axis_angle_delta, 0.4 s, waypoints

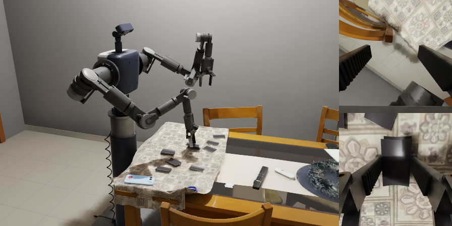R 486 10 30, 17 1 -99, -1 -100 -1, 47. L 462 382 309, -5 -1 -100, -67 -74 4, 75. Camera 950 -1673 869, -32 88 -34, 94 35 0

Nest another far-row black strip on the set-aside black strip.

right position: 0.8 -0.3 -0.8; rotation: -0.99 -0.15 -0.03 0.5; gripper: 4.4
left position: 0.0 0.0 0.0
